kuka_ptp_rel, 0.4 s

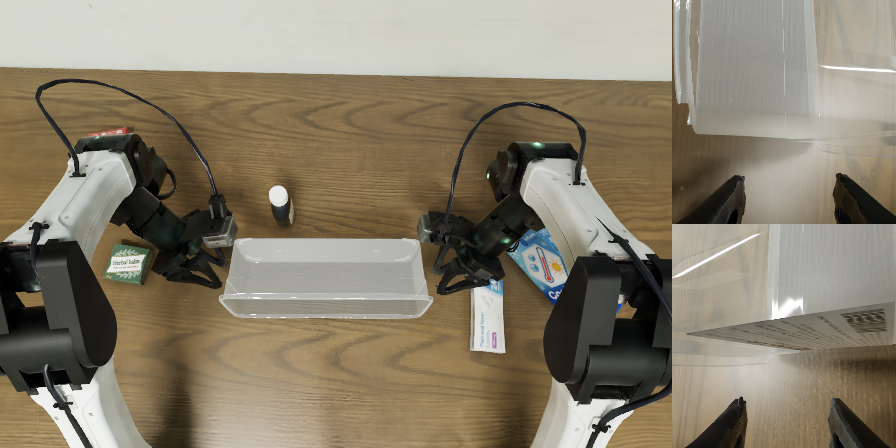R joints 0 131 100 -89 -32 -92, 323 -164 66, -44 53 -72, 86 1 -51, 39. L joints 6 130 99 -90 33 98, 323 202 67, -38 -58 -72, -89 0 47, 39. Camera 160 4 765, 34 1 -94, 3 -100 0

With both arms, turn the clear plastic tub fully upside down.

R: PTP_REL {A1 1.70, A2 0.75, A3 1.19, A4 -0.14, A5 -0.47, A6 0.95}
R: GRIP(39.6)
L: PTP_REL {A1 -1.62, A2 0.14, A3 -0.05, A4 0.48, A5 0.79, A6 -0.88}
L: GRIP(40.0)
